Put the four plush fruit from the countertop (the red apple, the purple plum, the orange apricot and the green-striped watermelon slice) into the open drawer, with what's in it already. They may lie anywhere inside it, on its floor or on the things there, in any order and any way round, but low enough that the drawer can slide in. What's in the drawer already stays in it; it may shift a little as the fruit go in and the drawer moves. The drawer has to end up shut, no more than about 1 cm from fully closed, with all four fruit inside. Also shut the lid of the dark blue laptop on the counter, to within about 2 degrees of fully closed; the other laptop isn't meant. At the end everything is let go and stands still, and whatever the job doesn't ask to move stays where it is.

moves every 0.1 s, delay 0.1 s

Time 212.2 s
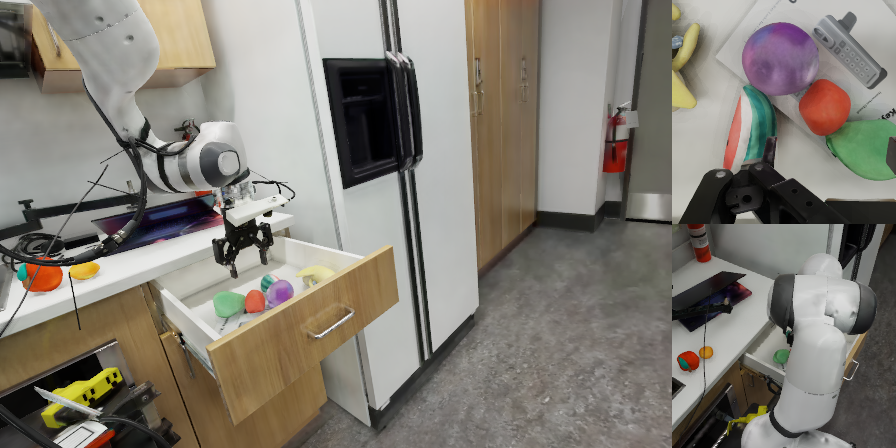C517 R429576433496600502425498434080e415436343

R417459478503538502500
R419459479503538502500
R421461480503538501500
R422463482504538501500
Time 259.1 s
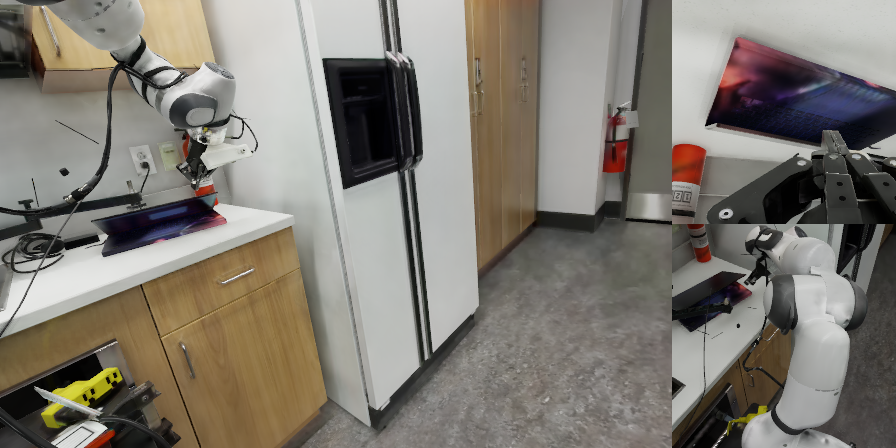C517 R388527489444574537446501416000e415444351

R455504557502494506500
R463508548501495505500
R470510540501496504500
R481512530501497503500
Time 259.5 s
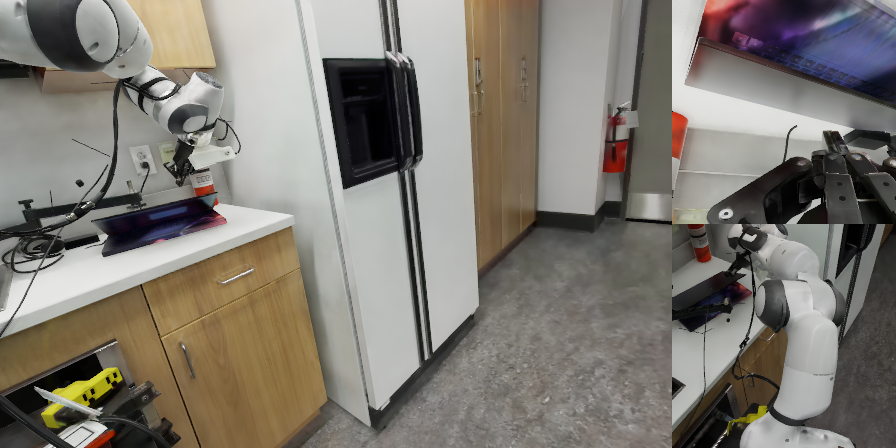C517 R373525502439571535450501413000e412454362

R489513522
R500512512
R507510506
R511509501
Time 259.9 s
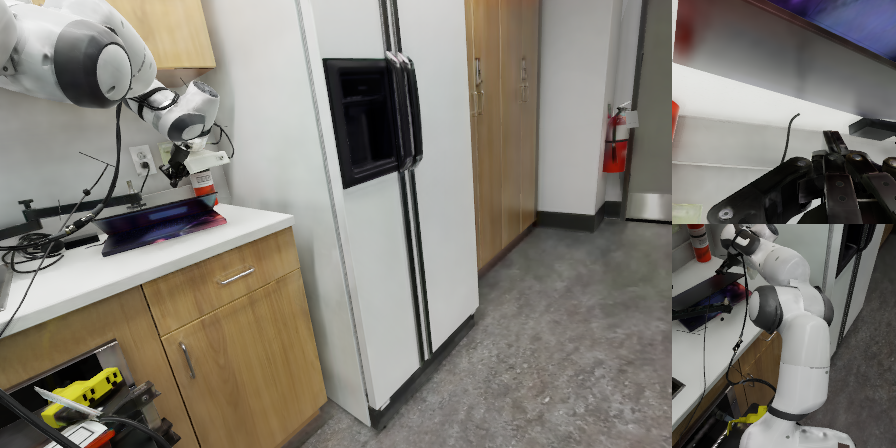C517 R366527509437569535452501412000e409463368

R513508499
R512509497
R512509496
R510509497
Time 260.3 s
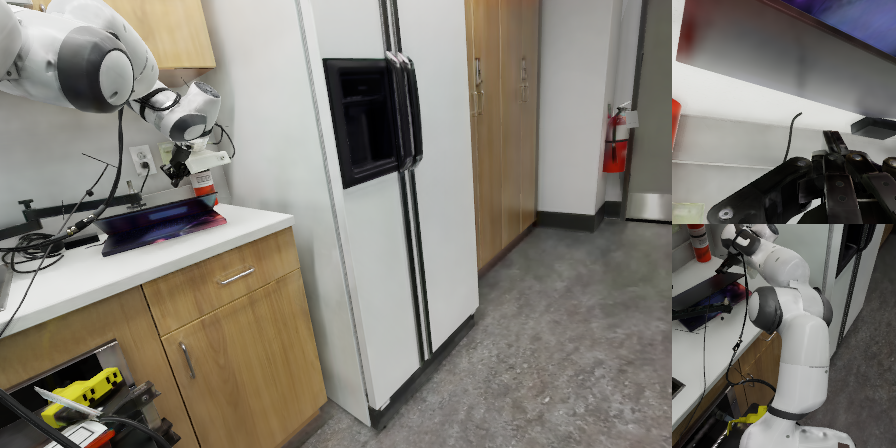C517 R366527509437569535452501412000e409464368

R508506497
R505503498
R502501499
hold
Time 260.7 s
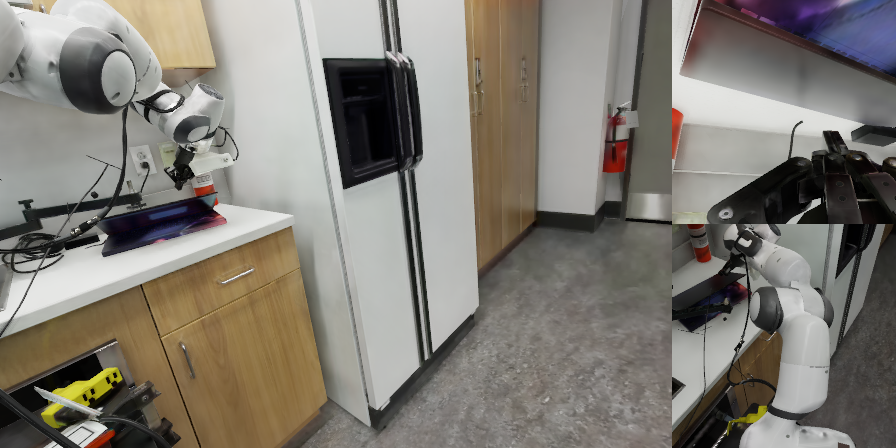C517 R369529509437570535452500412000e410464369

hold
R499499499
hold
hold
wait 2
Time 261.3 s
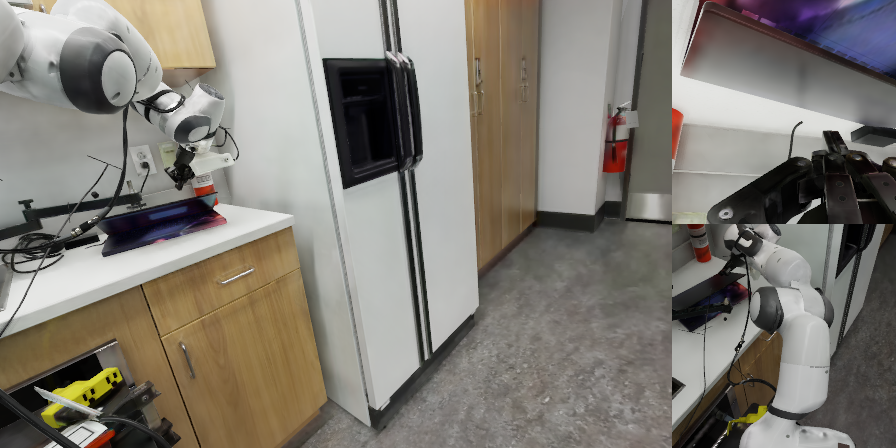C517 R369529509437570534452500412000e410464369

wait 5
R500511500
R500523500
R501535499
R502543499
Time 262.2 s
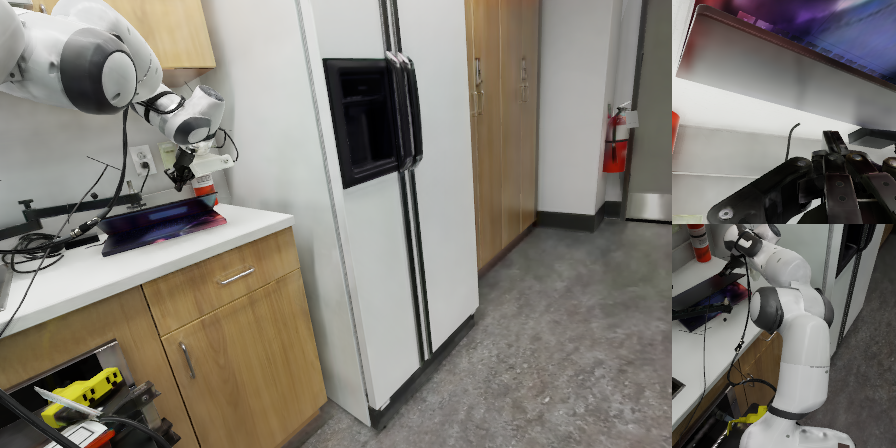C517 R368531508437570533453500412000e410465369

R505547499
R506548497
R505543497
R505540496
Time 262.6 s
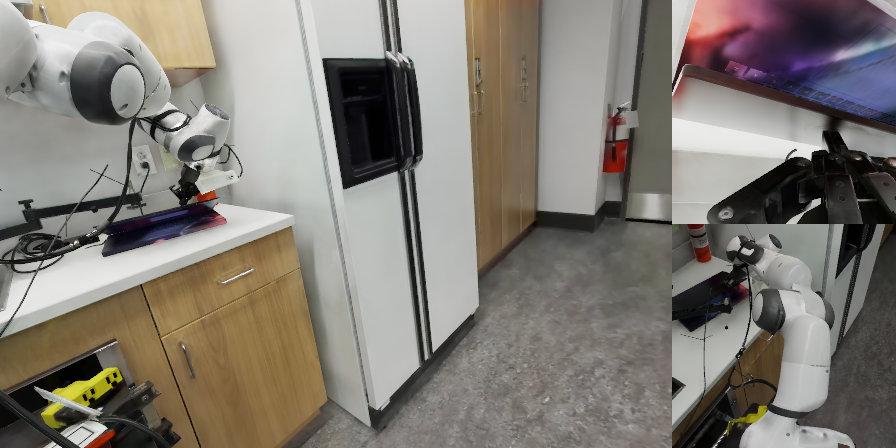C517 R369544506437571532454500411000e412468370

R503532499
R502526501
R501521503
R500519503
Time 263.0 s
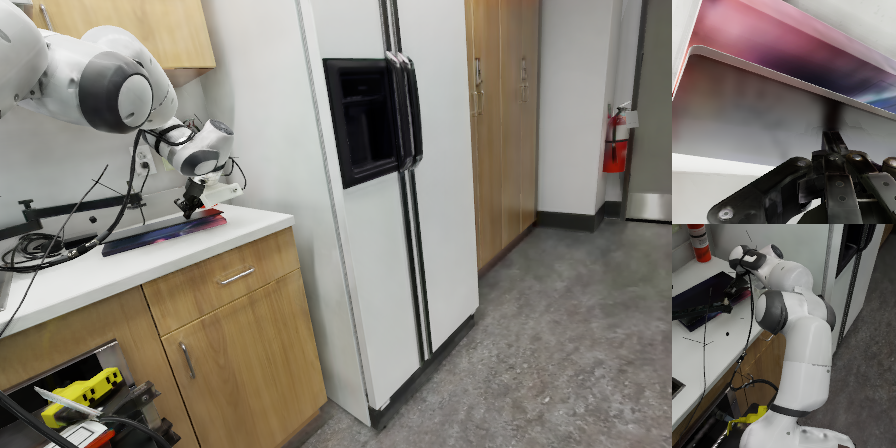C517 R370554504437571532454500411000e413471371

R500514504501502501500
R500510504501502502500
R500507504501502502500
R500505505502502501500
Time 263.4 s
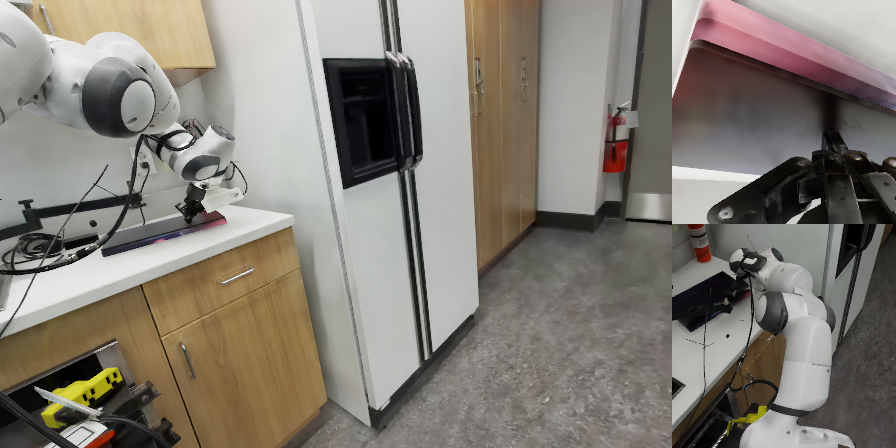C517 R370556504437571532454499411000e413472371

R500505505502502501500
R500505505501503501500
R500504505501503501500
R500504503
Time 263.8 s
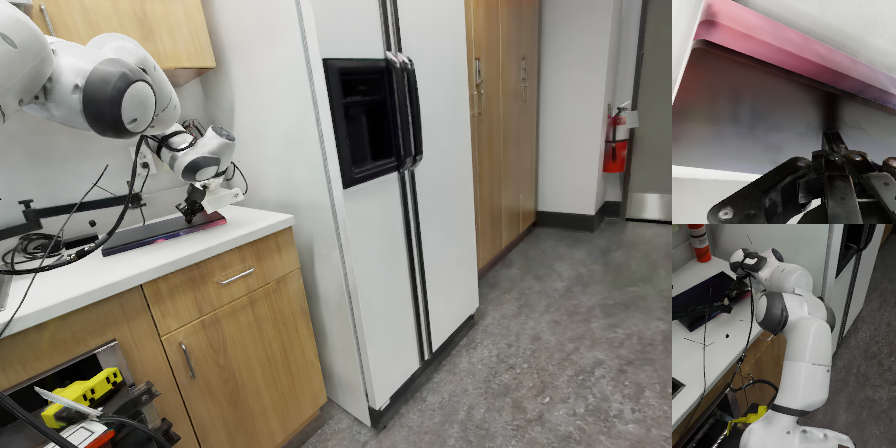C517 R371556505437570533453500412000e413472371

R499504502
R499504501
R499504500
R499504500
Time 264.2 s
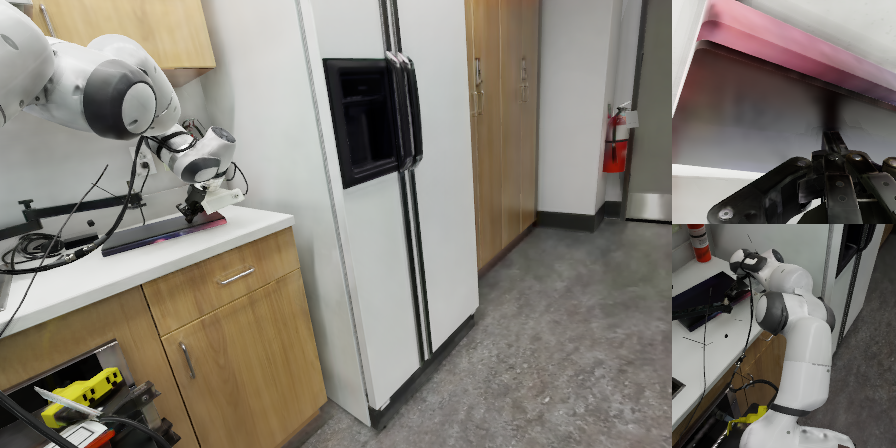C517 R371556506437570534452500412000e413473371

R500504499
R500504499
R500504499
R500504499
R500504499
R501494498
R503483497
R511468493500499500540
R518452489500499500540
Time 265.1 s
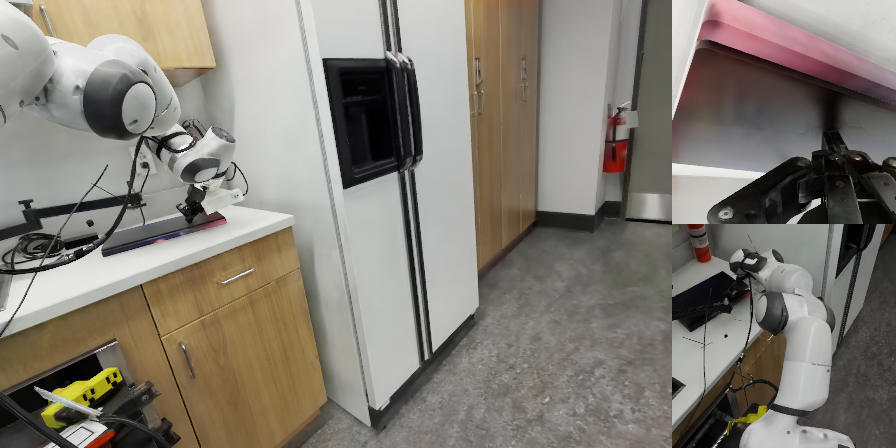C517 R371556506437569535452500412003e414471371

R528443482500499500540
R533442474498499500540
R532450469497498500540
R529458468497497500540
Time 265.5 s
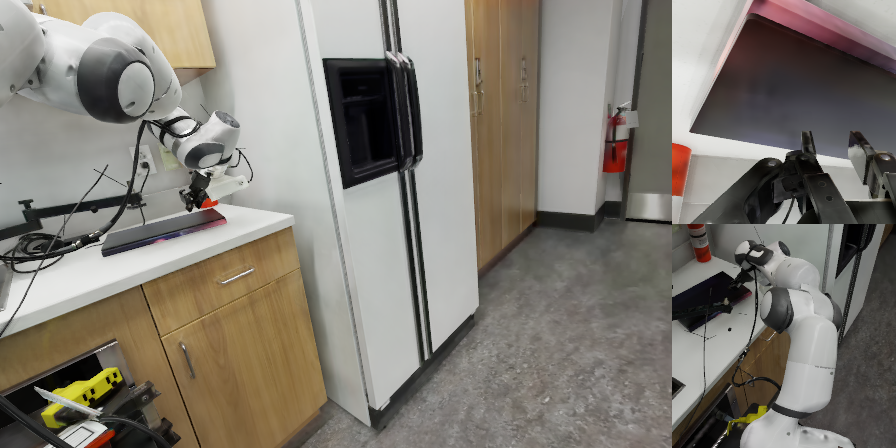C517 R380543505438569538450502413041e417466367

R520468471497497500540
R513474475497497500538
R506480479497497500529
R501483483498497500520
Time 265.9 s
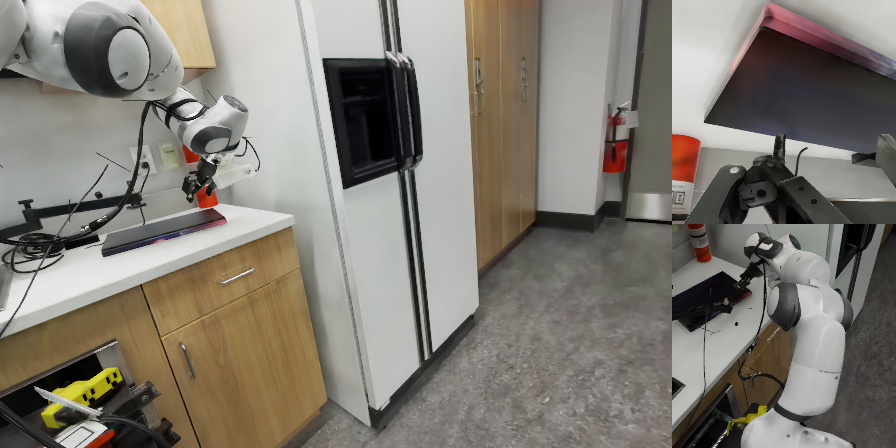C517 R386538501438569537451502413078e420460363

R498485486498498500510
R498485487498498500500
R499485488
R500484489
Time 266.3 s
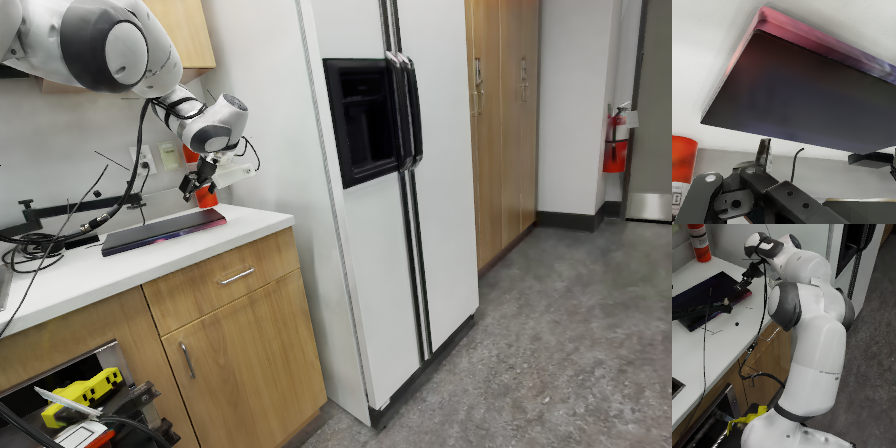C517 R386538500438569536451501413088e420459362

R500486490
R500490492
R500495495
R500500498
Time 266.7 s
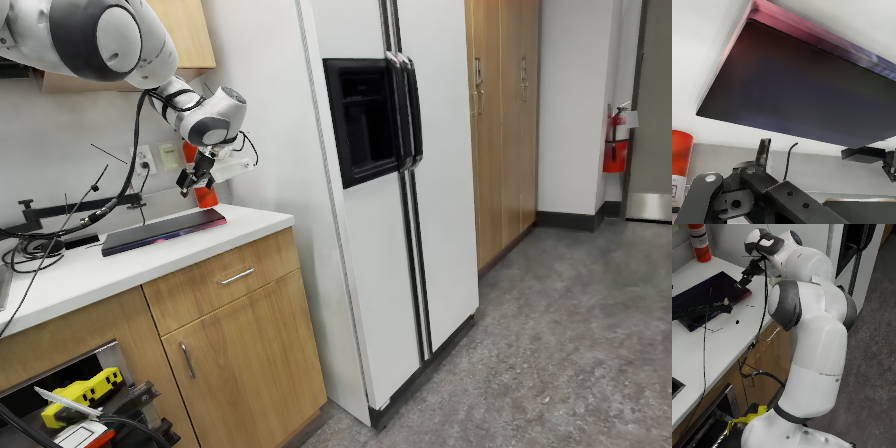C517 R386534497437570535453501412088e420456361

R499503501
R499503502
R500502503
R500501504
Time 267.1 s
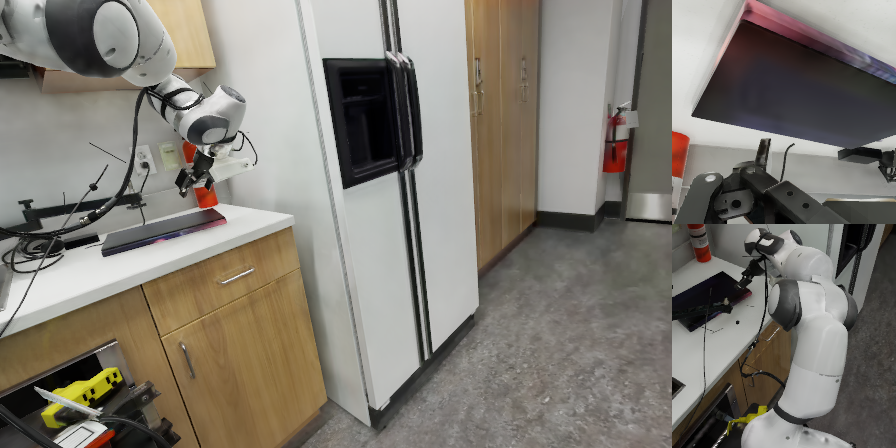C517 R386534496437570534453500412088e420455360

R500501504
R500501504
R500501504
R500501504
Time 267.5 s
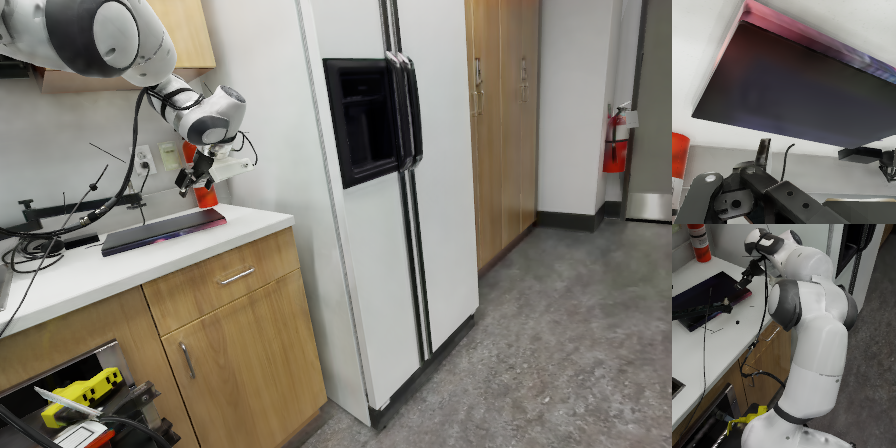C517 R386534496437570534452500412088e420456360

R500501504
R501501504
R501500504
R500500504
R500500503
R499500502
hold
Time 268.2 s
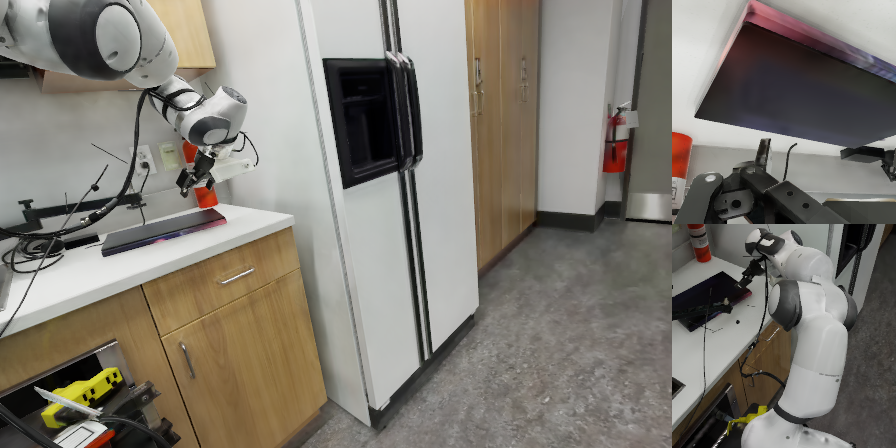C517 R386534497437570534452500412088e420456360

hold
hold
hold
hold
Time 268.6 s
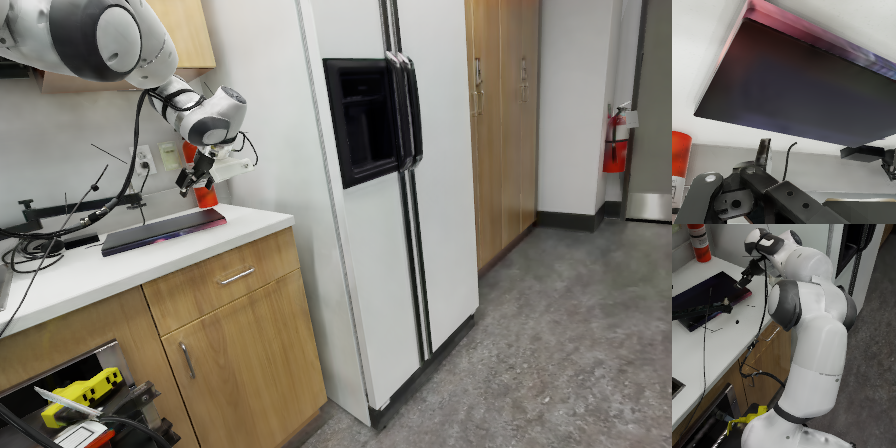C517 R386534497437569534452500412088e420456361

done
